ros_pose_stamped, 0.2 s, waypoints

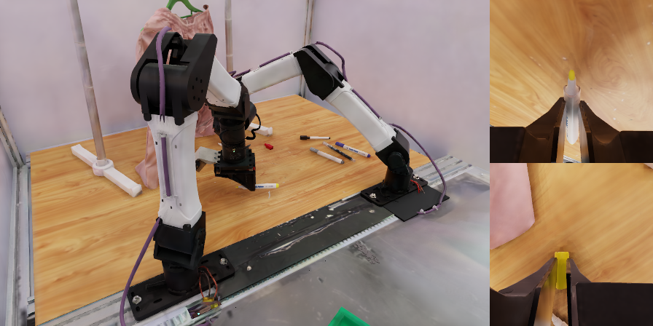R 512 -44 20, 69 -30 -66, -53 -83 -16, 11. L 179 48 37, 6 -7 -100, 87 -49 8, 12. Camera -422 409 532, 74 -43 -52, -50 -86 0
right_pose: {position: {x: 0.5122, y: -0.0439, z: 0.0203}, orientation: {x: 0.866, y: -0.285, z: 0.409, w: 0.041}}
right_gripper: {position: 0.0108}
left_pose: {position: {x: 0.1786, y: 0.0476, z: 0.0368}, orientation: {x: 0.863, y: 0.503, z: 0.007, w: 0.044}}
left_gripper: {position: 0.0117}

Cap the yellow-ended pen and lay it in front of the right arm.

right_pose: {position: {x: 0.4919, y: -0.0431, z: 0.0563}, orientation: {x: 0.878, y: -0.257, z: 0.404, w: -0.016}}
right_gripper: {position: 0.0000}
left_pose: {position: {x: 0.1860, y: 0.0133, z: 0.0595}, orientation: {x: 0.876, y: 0.452, z: 0.039, w: 0.165}}
left_gripper: {position: 0.0000}
